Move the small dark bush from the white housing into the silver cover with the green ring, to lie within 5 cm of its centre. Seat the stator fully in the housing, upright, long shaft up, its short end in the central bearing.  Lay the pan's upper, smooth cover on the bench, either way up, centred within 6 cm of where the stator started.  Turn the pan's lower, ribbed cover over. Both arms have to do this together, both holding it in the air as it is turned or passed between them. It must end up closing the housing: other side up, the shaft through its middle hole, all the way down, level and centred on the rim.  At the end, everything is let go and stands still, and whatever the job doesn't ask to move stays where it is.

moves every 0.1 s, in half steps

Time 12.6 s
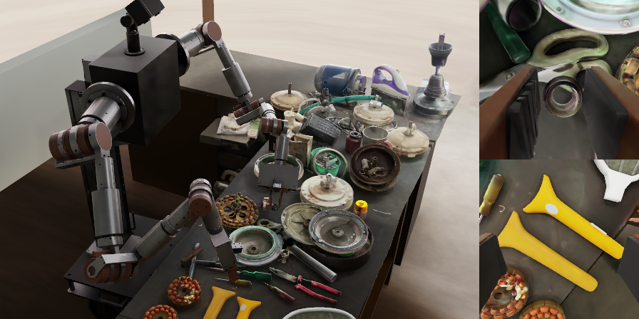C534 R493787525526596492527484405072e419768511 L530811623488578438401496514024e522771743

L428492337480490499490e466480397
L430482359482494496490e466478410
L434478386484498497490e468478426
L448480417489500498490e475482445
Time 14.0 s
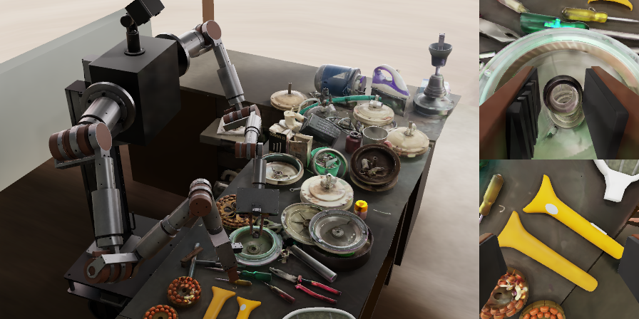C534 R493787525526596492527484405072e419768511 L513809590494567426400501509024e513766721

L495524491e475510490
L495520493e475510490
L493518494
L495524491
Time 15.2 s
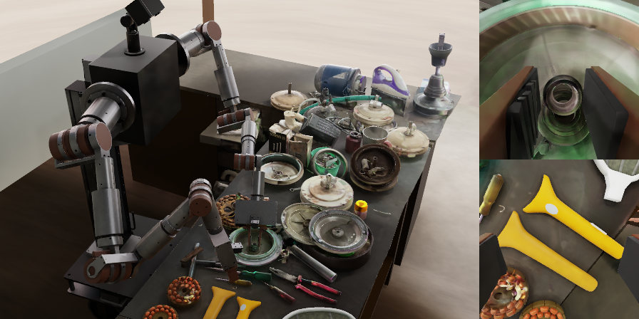C534 R493787525526596492527484405072e419768511 L512820587494567426400501510030e507768718

L498500501500500500521
L500500500501500502508
hold
hold
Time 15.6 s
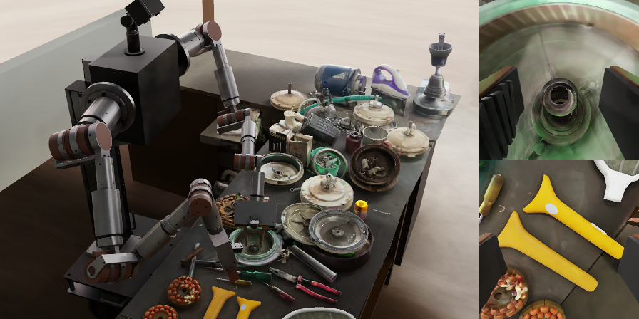C534 R493787525526596492527484405072e419768511 L512821587493567426400500510045e507768718

hold
L500488500
L500476500
L502484499
L500484500
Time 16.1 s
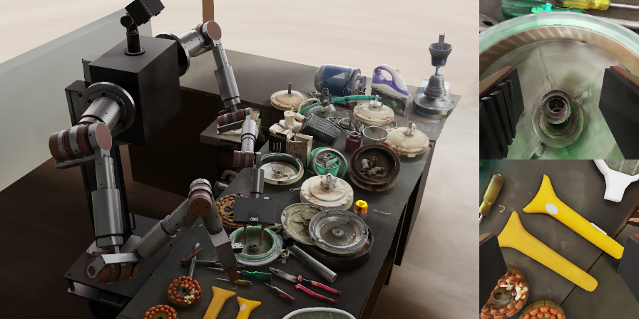C534 R493787525526596492527484405072e419768511 L511817587492567426401500510045e507768718

L500476500
L501482497
L500482500500500500527
L500476500500500500527
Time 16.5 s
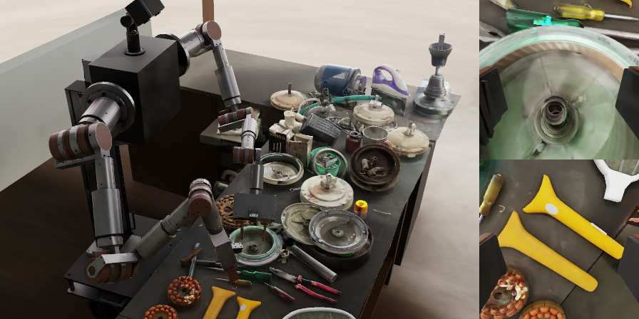C534 R493787525526596492527484405072e419768511 L511812587492567426401500510068e508767718

L502482499500500500507
L500482500
L500476500
L500484500
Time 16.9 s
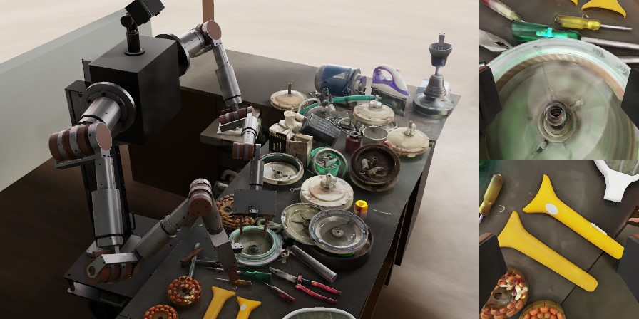C534 R493787525526596492527484405072e419768511 L511808587493567426401500510072e509766718

L500496500
hold
hold
L499498503502502499500e502498499
L493490515506504500500e507496502
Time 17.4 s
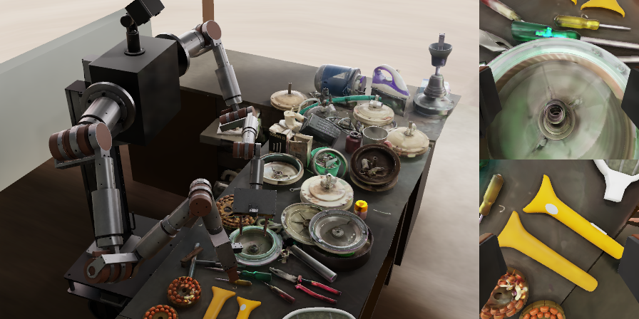C534 R493787525526596492527484405072e419768511 L510807588492568427401500511072e510766718

L487478533511508500500e514496508
L480470548515514499500e519494510
L474462563518518497500e523492511
L471456577520520497500e526490512
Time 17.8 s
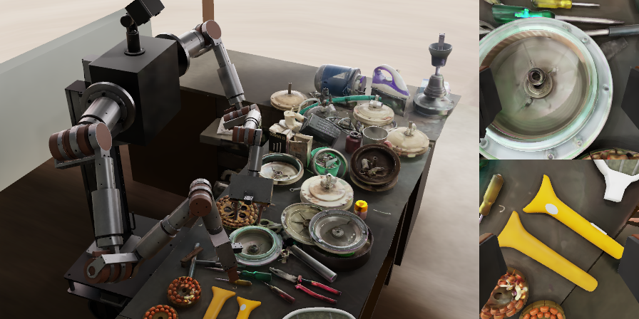C534 R493787525526596492527484405072e419768511 L505800600485578439403499522072e514764720

L469452588521524494500e527490515
L471452599521526492500e527488515
L476456601521526492500e525488516
L483462598518526491500e522488513
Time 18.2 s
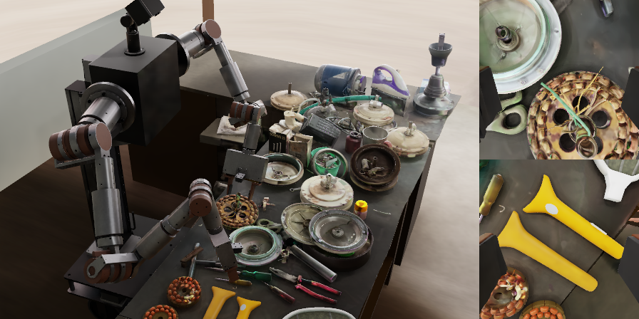C534 R493787525526596492527484405072e419768511 L499791622479588456409499541072e519762723

L489466585515524490500e519490512
L495476566512518491500e514492508
L499484537505510496500e508496505
L498494511e503498501
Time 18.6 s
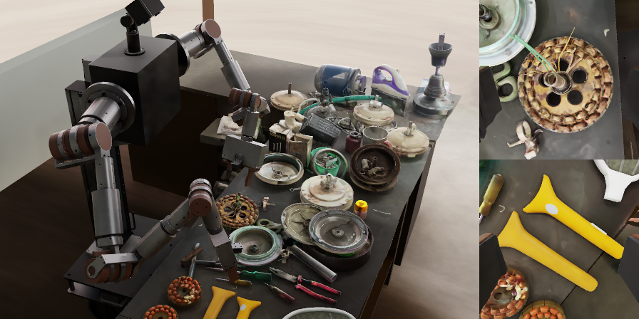C534 R493787525526596492527484405072e419768511 L498786634479591465414500551072e522761725

hold
hold
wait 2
L500512496505500502474
L501522491511500507474
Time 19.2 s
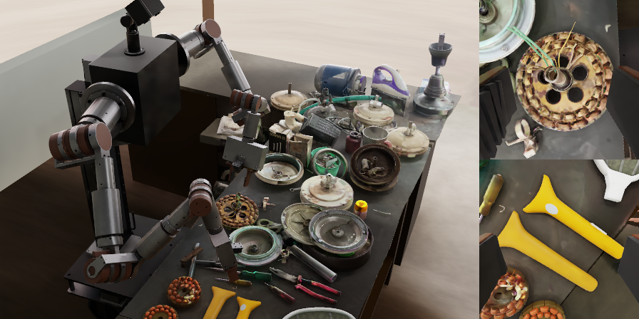C534 R493787525526596492527484405072e419768511 L499789634478592468414497551051e522760724

L503520490509500507492
L500518489507500506500
L499522492508500505500
L500520494508500504500
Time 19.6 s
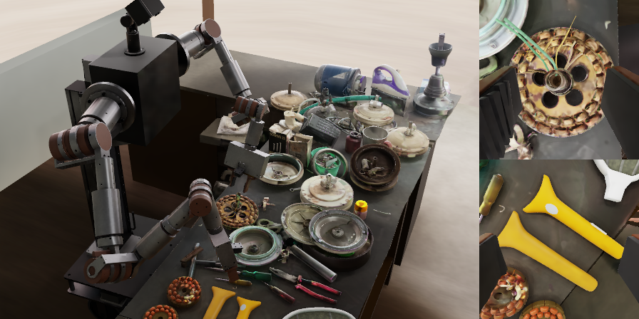C534 R493787525526596492527484405072e419768511 L499793633474593474414490551047e521759721

L498522494505500502500
L497526497503500503500
L499514498
L498514501
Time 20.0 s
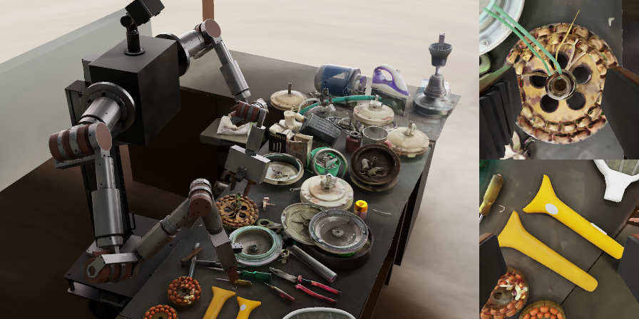C534 R493787525526596492527484405072e419768511 L499797632473593476414487550047e520759721

L497524503
L497528503e501506508
L497528503e500506506
L500526504
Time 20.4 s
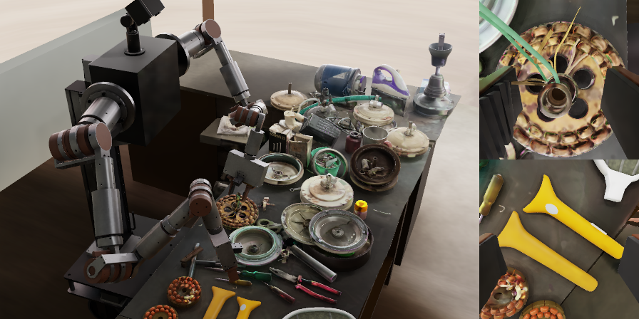C534 R493787525526596492527484405072e419768511 L497802632472593475415488550047e519761722

L500524504
L499514503503500501460
L498504501503500501460
L498500501500500500476
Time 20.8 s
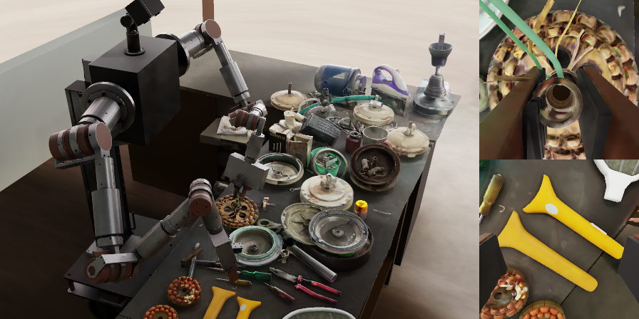C534 R493787525526596492527484405072e419768511 L498805632472593476415487551016e519762723

L500500500500498500485
L500500500500498500485
L500500500500498500485
L498488501
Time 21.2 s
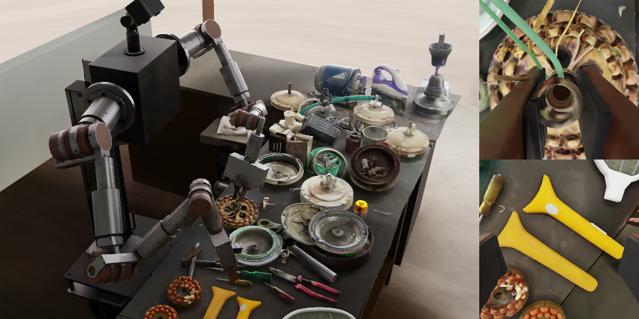C534 R493787525526596492527484405072e419768511 L498805633472593477414487550016e519762723

L498476501497500499490
L500478500
L500476500495502498490
L500472500494502496490
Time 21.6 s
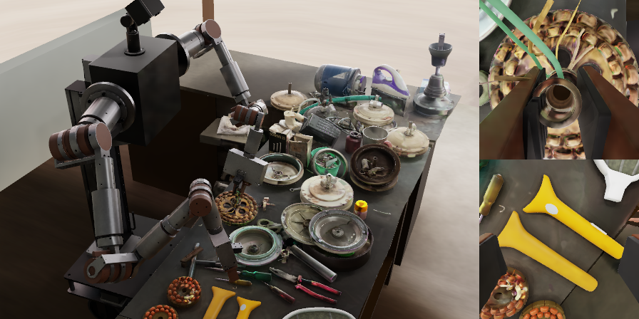C534 R493787525526596492527484405072e419768511 L498802634473593476414488550016e520762724

L500476500
L500476500497500497490
L500472500495500498490
L499476498
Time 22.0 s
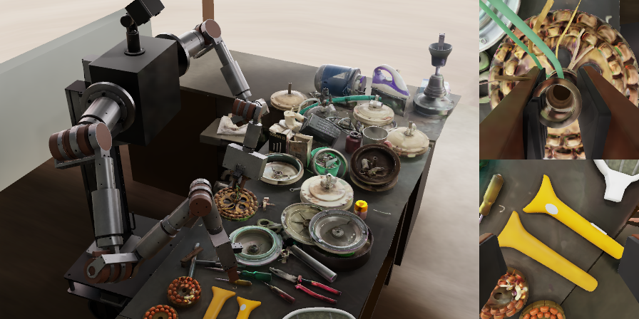C534 R493787525526596492527484405072e419768511 L497796634475593474414491550016e521761723

L500476500497502497490
L500472500494502496490
L499476498495500498490e497502497
L500476500497500497490
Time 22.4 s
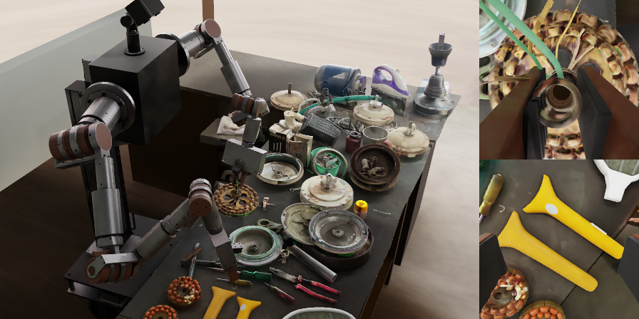C534 R493787525526596492527484405072e419768511 L497791635477593472414494550016e521760723

L497472499495502498490
L497476499
L498476501495500498490
L500472500494500496490
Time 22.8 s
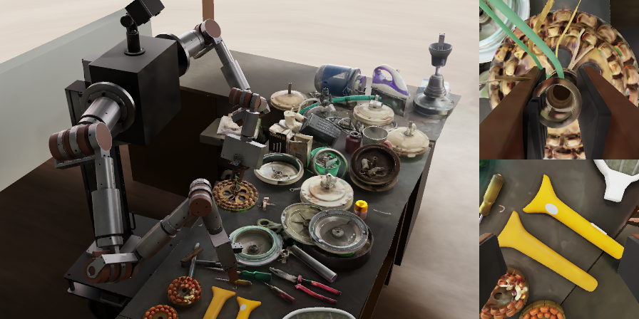C534 R493787525526596492527484405072e419768511 L497786635478592469414496550016e522759723

L500476500
L500476500497502497490
L500472500494502496490
L499478498
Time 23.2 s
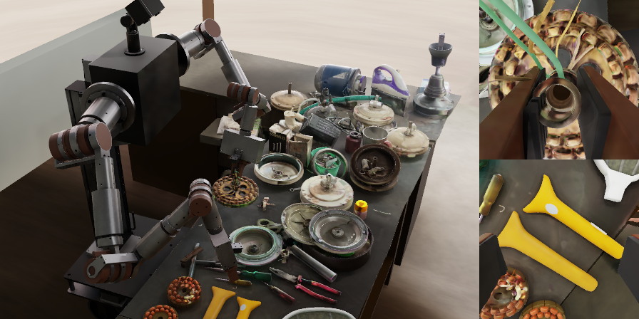C534 R493787525526596492527484405072e419768511 L496781635480592467414499551016e523757722

L499490498
L501496497
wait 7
L513504512e507504512
L547514546501504504490e521514545
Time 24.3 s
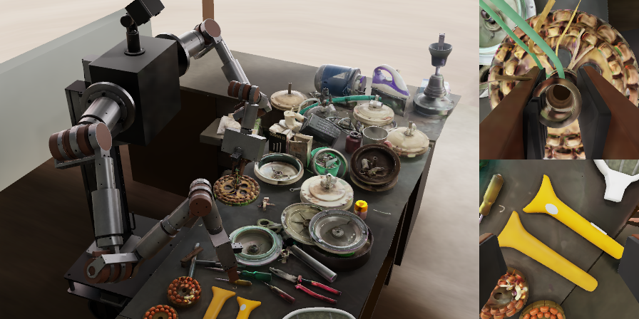C534 R493787525526596492527484405072e419768511 L497780636480592466414500551016e523757723

L587526591503506507490e537526587
L617528629503506507490e546528622
L631522656501508504490e546522645
L628510672497508499490e538512659
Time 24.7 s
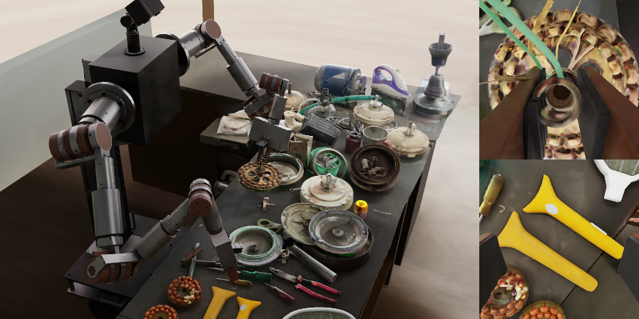C534 R493787525526596492527484405072e419768511 L520785662473591469418495558016e532763747

L612498674496510495490e528502656
L591490658497510493490e518490639
L565484623497508493490e510486607
L536488574498504494490e503490565
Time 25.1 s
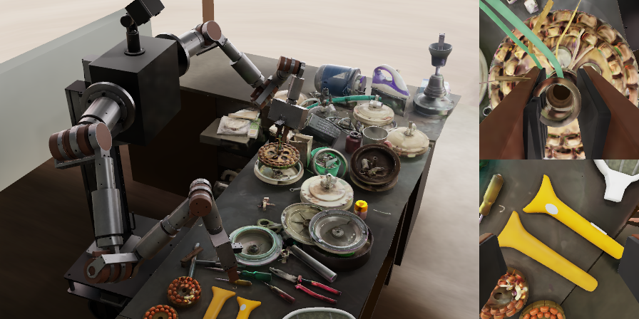C534 R493787525526596492527484405072e419768511 L540783695474591469424500565016e537761776

L512496527e501496525
L502500506
hold
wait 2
L500528500e497502514
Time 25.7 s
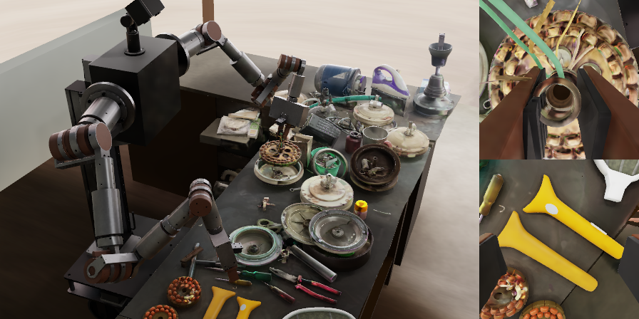C534 R493787525526596492527484405072e419768511 L541782698475591468424502565016e537761779

L499578498e489508540
L497588503e488508543
L499544509e494502519
L500508504
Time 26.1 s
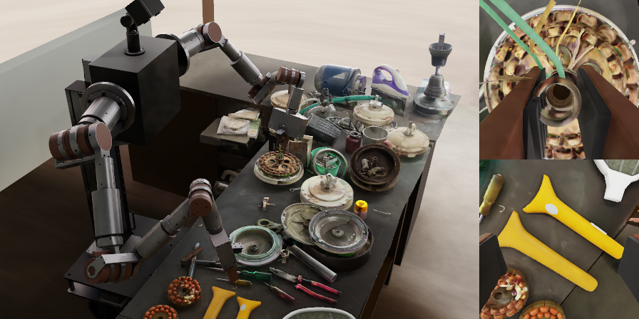C534 R493787525526596492527484405072e419768511 L541795698475591468424502565016e534762786

hold
hold
hold
L499502496
L500504494
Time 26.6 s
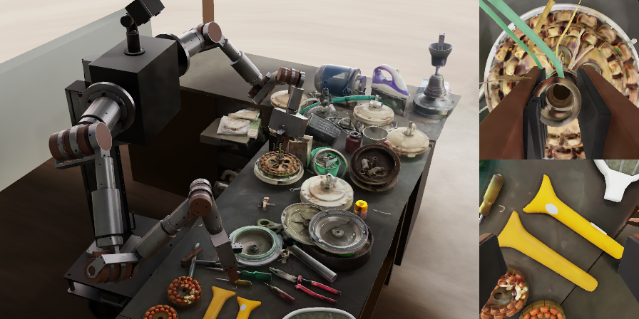C534 R493787525526596492527484405072e419768511 L541795698475592468424502565016e534762786

L499508496
L499510498
L500510500
L500508500
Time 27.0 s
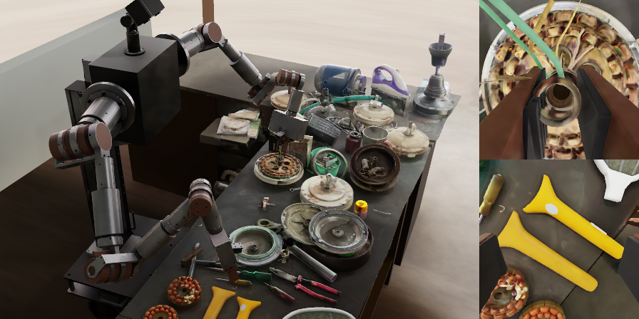C534 R493787525526596492527484405072e419768511 L541797698475592468424502565016e534763786

L498508501
L500506500
L500506500
L500506500
